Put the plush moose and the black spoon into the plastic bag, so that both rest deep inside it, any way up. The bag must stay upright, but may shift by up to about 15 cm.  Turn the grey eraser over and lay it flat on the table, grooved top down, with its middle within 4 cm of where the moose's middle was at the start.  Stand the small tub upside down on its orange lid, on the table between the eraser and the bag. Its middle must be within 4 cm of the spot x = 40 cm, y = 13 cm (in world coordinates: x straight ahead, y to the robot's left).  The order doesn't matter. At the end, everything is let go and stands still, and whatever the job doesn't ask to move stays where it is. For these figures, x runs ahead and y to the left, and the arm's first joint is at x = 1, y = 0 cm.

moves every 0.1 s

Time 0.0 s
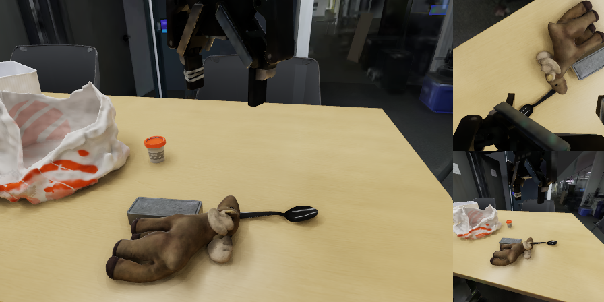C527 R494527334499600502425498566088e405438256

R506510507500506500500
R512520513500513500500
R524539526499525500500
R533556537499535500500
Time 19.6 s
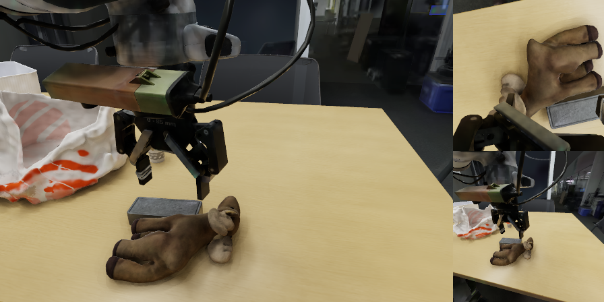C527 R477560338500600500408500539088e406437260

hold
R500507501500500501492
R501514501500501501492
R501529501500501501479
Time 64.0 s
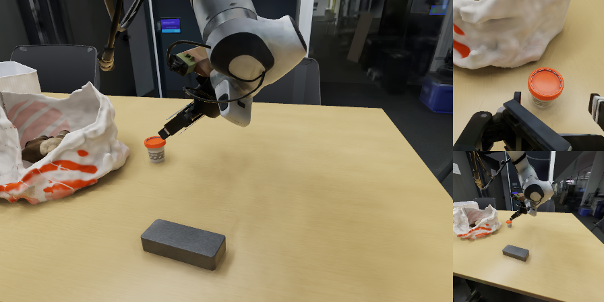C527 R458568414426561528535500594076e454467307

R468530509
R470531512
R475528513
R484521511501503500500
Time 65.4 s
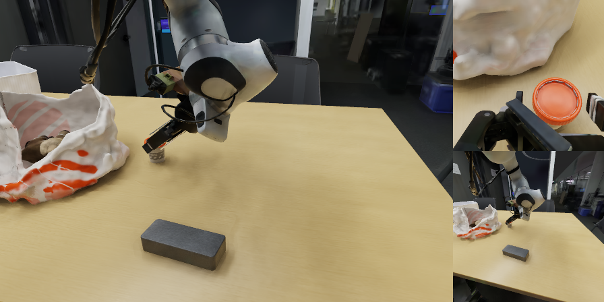C527 R448577418426562527536502593072e453469311

hold
hold
hold
hold
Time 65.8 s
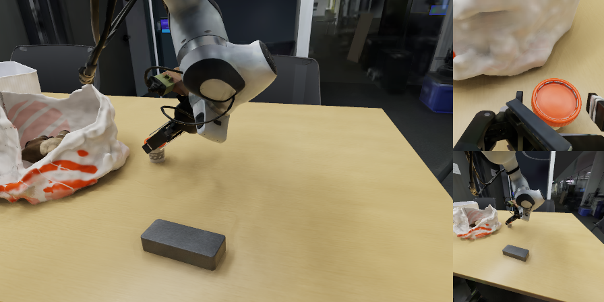C527 R448578418426561528536501593072e453469311

hold
R500499499500500500460
R500499499500500500460
R500499499500500500460
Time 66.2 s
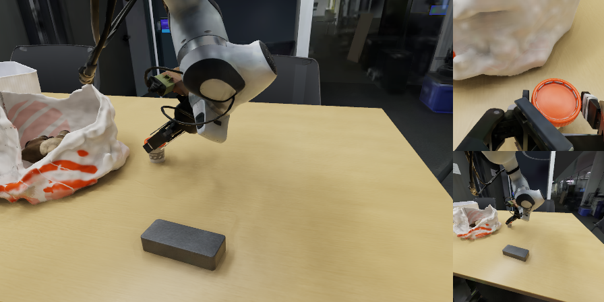C527 R448578418426561528536500593055e453469311

R500499499500500500460
R500500499500500500460
R500500499500500500460
R500500499500500500460
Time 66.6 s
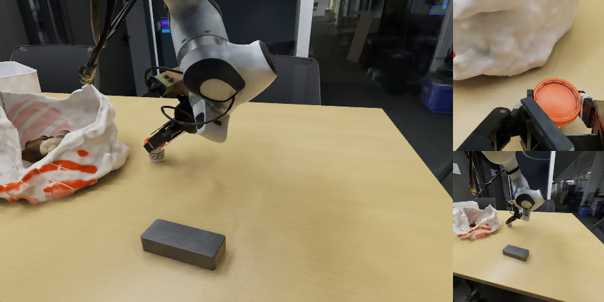C527 R448577418426561528536500593051e453468311

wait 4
R501492499
R501484499
R501476495500498495490
R501469490500496492490
R501474482499493485490
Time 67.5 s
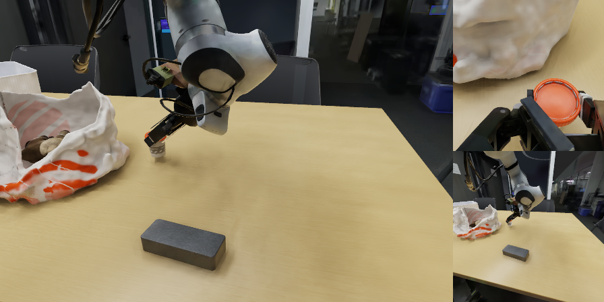C527 R449573418428563528535497594051e450465309

R502482475499490479490
R502492470498488475490
R503497468498487473490
R504500467498487472490
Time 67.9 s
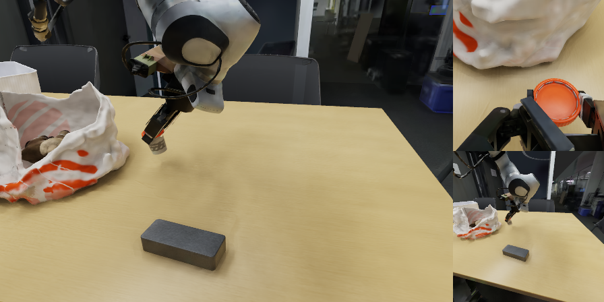C527 R449570412441577522524490597051e442457305

R506501467498488472490
R506501467499488472490
R507500468499487472490
R507499468499487473490
